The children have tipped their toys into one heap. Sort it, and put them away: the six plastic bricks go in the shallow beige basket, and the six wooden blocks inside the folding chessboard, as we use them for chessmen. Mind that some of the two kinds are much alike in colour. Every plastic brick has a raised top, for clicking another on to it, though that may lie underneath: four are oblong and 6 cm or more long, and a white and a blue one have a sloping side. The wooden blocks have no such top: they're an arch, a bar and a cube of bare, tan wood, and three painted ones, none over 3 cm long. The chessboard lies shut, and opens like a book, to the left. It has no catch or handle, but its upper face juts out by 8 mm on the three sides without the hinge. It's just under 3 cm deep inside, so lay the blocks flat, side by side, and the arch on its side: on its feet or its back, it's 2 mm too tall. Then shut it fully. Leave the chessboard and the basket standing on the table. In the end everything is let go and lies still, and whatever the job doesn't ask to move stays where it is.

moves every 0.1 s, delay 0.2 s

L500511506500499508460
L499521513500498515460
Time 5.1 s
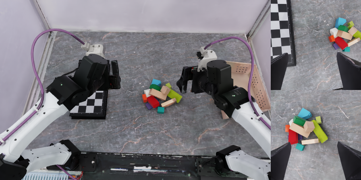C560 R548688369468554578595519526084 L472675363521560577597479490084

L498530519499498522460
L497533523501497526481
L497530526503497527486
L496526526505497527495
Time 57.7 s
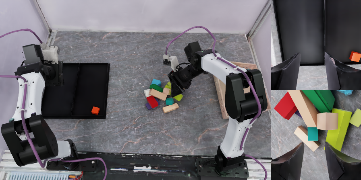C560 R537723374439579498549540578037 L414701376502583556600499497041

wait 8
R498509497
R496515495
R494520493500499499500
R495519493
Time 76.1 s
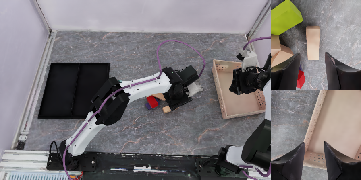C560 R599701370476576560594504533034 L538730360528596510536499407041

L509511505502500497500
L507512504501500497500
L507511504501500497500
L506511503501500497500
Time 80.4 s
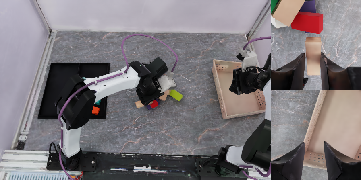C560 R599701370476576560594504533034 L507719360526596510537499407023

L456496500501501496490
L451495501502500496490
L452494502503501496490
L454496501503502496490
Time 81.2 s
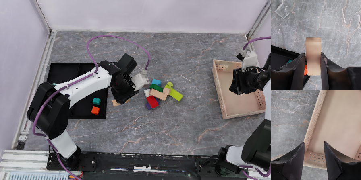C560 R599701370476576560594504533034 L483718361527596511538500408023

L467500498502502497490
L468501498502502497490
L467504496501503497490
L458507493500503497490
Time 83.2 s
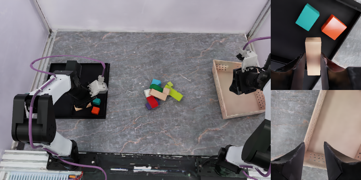C560 R599701370476576560594504533034 L439731362528595511536500407023

L500515495500500497490
L500513495500499497490
L500510495500499497490
L500507495500499497490
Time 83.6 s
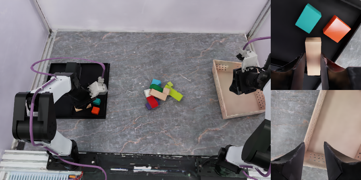C560 R599701370476576560594504533034 L439733362529595511536500407023

L500505495500499497490
L500505494499499497490
L500505493499499497490
L500504494499499497490
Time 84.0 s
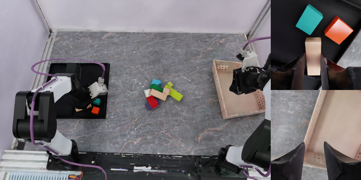C560 R599701370476576560594504533034 L439734363529595512536501407023

L501502496
hold
hold
hold
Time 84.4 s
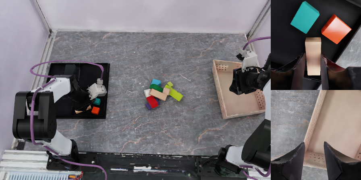C560 R599701370476576560594504533034 L438736361531595511537499407023

hold
hold
R486502505498503500530 L500499499500500500514
R472504510496507500530 L500499500500500500513
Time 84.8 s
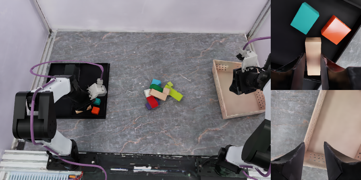C560 R599701370476576560594504533034 L438736361531594511537499407023

R462506513495510500522 L500499500500500500512
R456507515495512500500 L500489500
R460509514494516500500 L500478500
R462511514494518500500 L500468500
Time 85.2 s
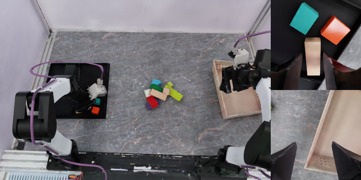C560 R591702373477578558595504531064 L439736361532594511537499407035

R462514515493518500500 L500457501
R462513517494519500500 L500451501
R462509519495519500500 L500449498
R475500519499516500500 L500463495497500500500
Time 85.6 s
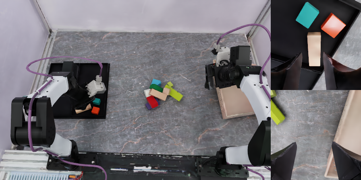C560 R576707376484584553598505521064 L438726362532594514537501407035

R474496521500516500500 L500479492496500500500
R471497521500516500500 L500493491495500500500
R463501522498516499500 L500497494496500501500
R456506519496515499500 L500496497
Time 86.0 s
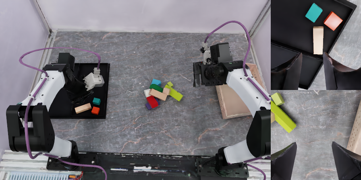C560 R568708379490586551599506511064 L438717362532594514537502407035

R458507516495517499500 L500496500
R461507515495518498500 L500496501
R461507514495518498500 L500497502
R461508513494517498500
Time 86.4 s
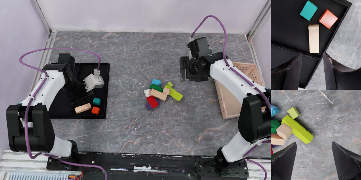C560 R554711386495588548600505501064 L438717361532594512537499407035

R462510511494517497500
R463512510493517497500
R464513508493516497500
R468513506493515496500
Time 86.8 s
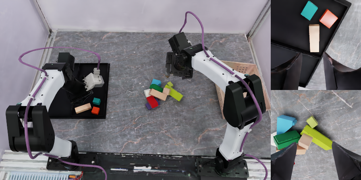C560 R539714392501590543599505487064 L438716361532594512537500407035

R478510503495513496500
R485512500495511496500
R491513498496510496500
R492513500497509496500
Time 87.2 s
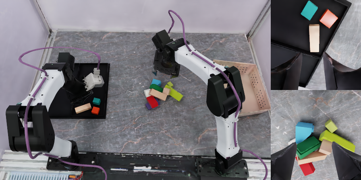C560 R529717395505592538598504478064 L438716361532594512537500407035

R493514500497507496500
R493512499498506496500
R494509499498505496500
R495507499499504496500
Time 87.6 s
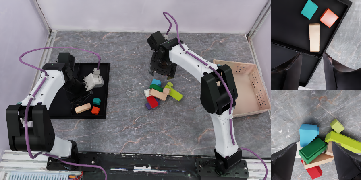C560 R527721396508594534596503472064 L438717361531594512537500407035

R494507500499504496500
R495508499499504496500
R496507498499503496500
R499506497499503496500
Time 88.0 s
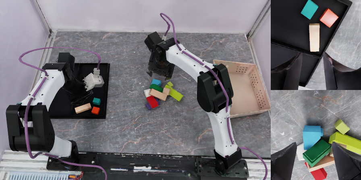C560 R524723397509594533595502469064 L438717361531594512537500407035

R500503497500502496500
R501501498500502496500
R501501498500501496500
R501501498500501496500
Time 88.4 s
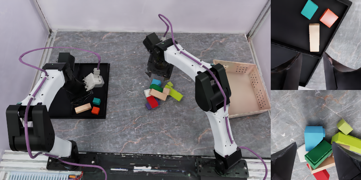C560 R524724397509594532595502468064 L438717361531594512537499407035

R501502498500501496500
R501502498
R501502499
hold
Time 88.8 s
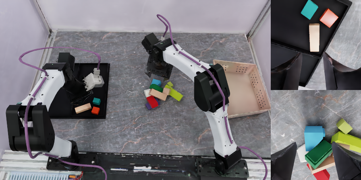C560 R523725396512594532594499467064 L438717361531594512537500407035

hold
hold
hold
hold
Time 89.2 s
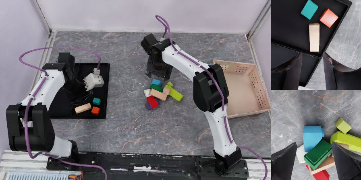C560 R524725396514594532594498466064 L438717361531594512537500407035

R500508501
R499515500
R499521500
R500525499
R501526498
R501523498
R501521498
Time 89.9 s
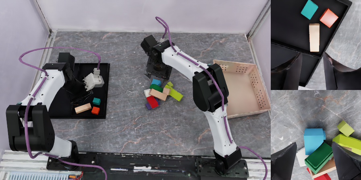C560 R523728397513594533594498466064 L438717361531594512537500407035

R501519498
R501519498
R501520498
R502518497
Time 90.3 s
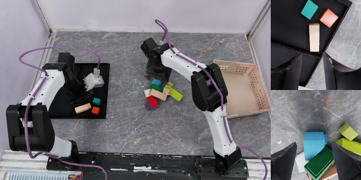C560 R523731397513593533594499466064 L438717361531594512537500407035

R502516496
R503512496
R503511496
R503510496
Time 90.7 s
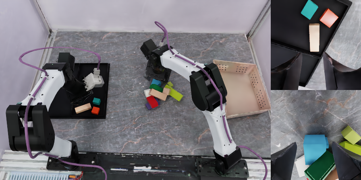C560 R523734397513593533594499466064 L438717361531594512537500407035

R503510495
R503508496
R501505498
hold
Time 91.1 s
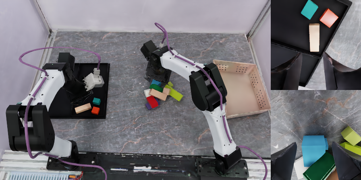C560 R523735396513594532594498466064 L438717361531594512537500407035

hold
hold
hold
hold
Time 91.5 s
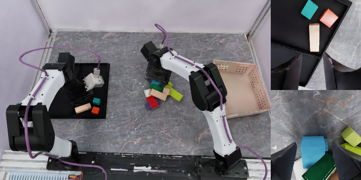C560 R523736396513594533594498466064 L438717361531594512537500407035

R501500499500500500460
R501500499500500500460
R500500499500500500460
R500499500500500500462
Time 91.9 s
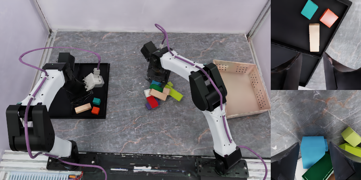C560 R524736396513594532594498466046 L438717361531594512537500407035

R500499500500500500462
R500499500500500500462
hold
hold
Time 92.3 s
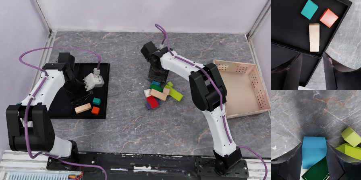C560 R524736396513594532594498466038 L438717361531594512537499407035

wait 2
R500487499
R501475499
R501455499
R500436500
R509423499
R523420493
R538433485
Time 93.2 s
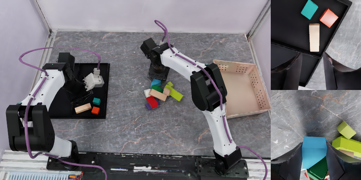C560 R523727397514594532594497466038 L438717361531594512537499407035

R545441484
R547452486
R548466482
R545474482500497500490
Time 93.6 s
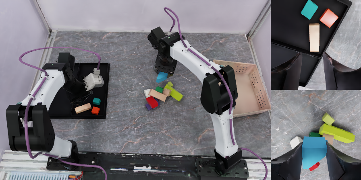C560 R532713393515593532594498465038 L438717361531594512537499407035

R544478482500496501490
R529479490501496502490
R528479493503497503490
R529481493504497503490
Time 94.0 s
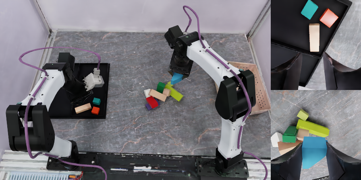C560 R547708387517594529593495464038 L438717361531594512537500407035

R538484487503497502490
R529483492503497502490
R530482495505497503490
R530485495505496503490
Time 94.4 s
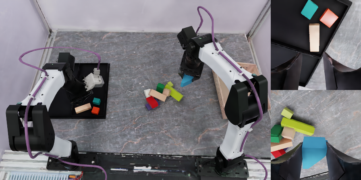C560 R557706383517595528593494464038 L438717361531594512537500407035

R537490489503496502490
R529488493504497502490
R529488495505496502490
R529491495505495502490
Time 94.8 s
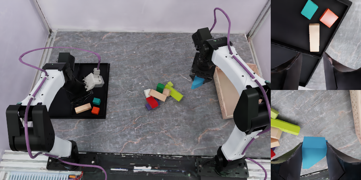C560 R570704379517595528593494463038 L438717361531594512537500407035

R536494491504495502490
R529492495504497502490
R529493496505496502490
R529496496505495502490
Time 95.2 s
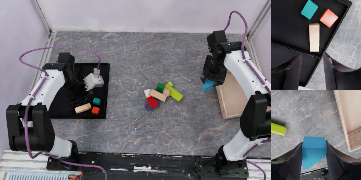C560 R579705376516595528593495463038 L438717361531594512537500407035

R535501492504495502490
R529498496505496502490
R527499498506495501490
R527502499506494501490
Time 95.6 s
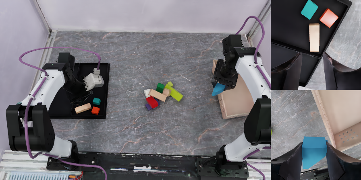C560 R589707372516595527592495462038 L438717361531594512537500407035

R533508496506495501490
R527503498506496501490
R525507500506496501490
R523510503507494500490
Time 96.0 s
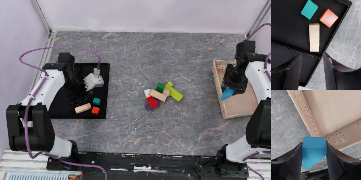C560 R599711368515595526592496462038 L438717361531594512537500407035

R528518501507495500490
R523512502507496500490
R518516507507496500490
R513518511508495500490
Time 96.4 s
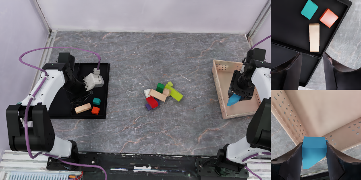C560 R607717364514596526593496462038 L438717361531594512537500407035

R512525510507495500490
R512525508506496500490
R509522511505497500490
R505517513506497500490
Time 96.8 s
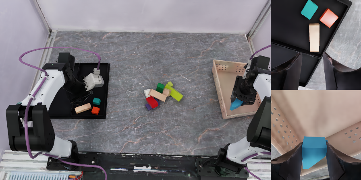C560 R611724363514595528593497463038 L438717361531594512537500407035

R503513513506497500490
R502511511505497500490
R502509510505497500490
R502509510504498500490
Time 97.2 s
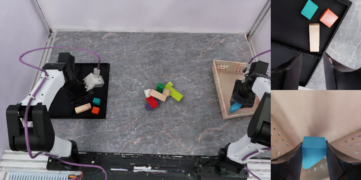C560 R612731363515595529593496464038 L438717361531594512537500407035

R501509509504498500490
R501509509504498501490
R501507508504498501490
R501504508503498501490
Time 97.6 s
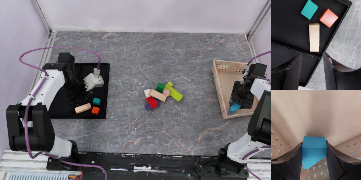C560 R612734363515594530593496464038 L438717361531594512537500407035

R501501508503498501490
R501500507503498501490
R501499507503498501490
R501498507503498501490
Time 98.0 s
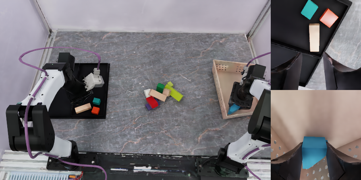C560 R612736364515594530593496464038 L438717361531594512537500407035

R501499506503498501490
R501499505
R500499504
R500499502
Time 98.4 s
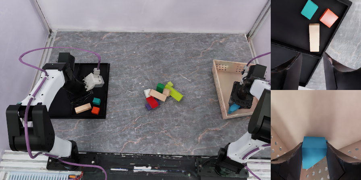C560 R613736365514594532594498466038 L438717361531594512537500407035

hold
hold
hold
R500499500500501499514
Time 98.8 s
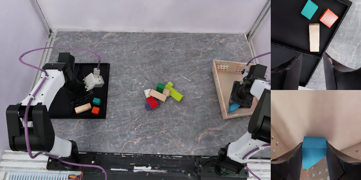C560 R613736365513594533594498466038 L438717361531594512537500407035

R500499500500501499513
R500499500500501499513
hold
hold
hold
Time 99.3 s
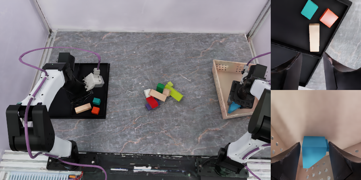C560 R613736365513594533594498466050 L438717361531594512537500407035

hold
R501484500
R501469499
R494452501500497500500
R489438504501493499500
R475446505499487499500
R461462502496482499500
